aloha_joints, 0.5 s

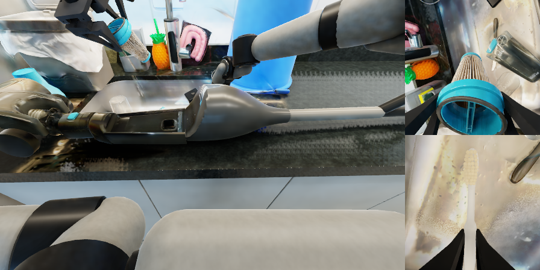R joints -99 16 -96 -76 35 12 -58, 505 25 -65, -3 17 -98, 90 44 5, 12. L joints 38 106 108 -118 38 22 -90, 449 237 203, 51 -25 -82, -81 17 -56, 59. Torso joints 463. Base. Camera 63 58 290, 70 0 -71, 0 -100 0
[0.655, 1.855, 1.891, -2.066, 0.671, 0.379, -1.567, 0.66, -1.722, 0.288, -1.674, -1.326, 0.618, 0.210, -1.016, 0.13, 0.463, 0.000, 0.000, 0.000]

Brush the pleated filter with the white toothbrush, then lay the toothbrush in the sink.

[0.655, 1.855, 1.891, -2.066, 0.671, 0.379, -1.567, 0.20, -1.638, 0.248, -1.697, -1.293, 0.588, 0.211, -0.963, 0.00, 0.463, 0.000, 0.000, 0.000]
